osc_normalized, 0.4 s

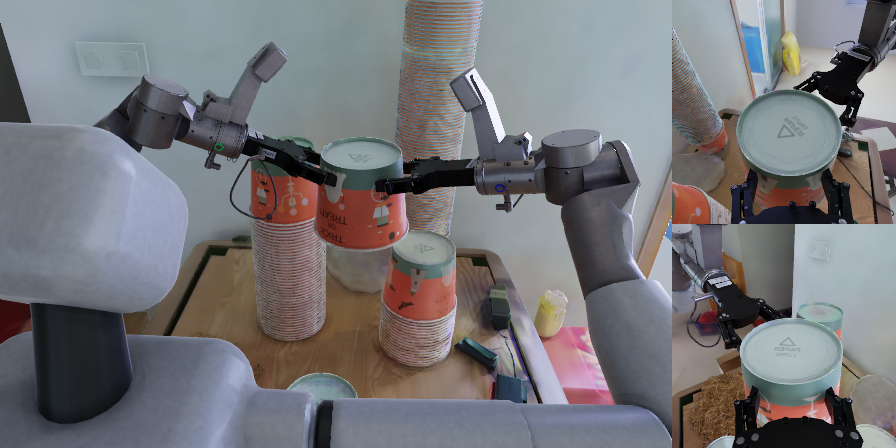R 425 -276 490, 45 84 -29, 88 -47 0, 70. L 437 -171 493, 27 -87 -42, -95 -30 0, 70. Camera -281 -222 810, 86 4 -50, 5 -100 1

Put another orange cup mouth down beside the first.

[-0.136, -0.140, -0.208, -0.002, 0.017, -0.036, -1.00, -0.119, -0.140, -0.208, 0.074, 0.029, -0.039, -1.00]
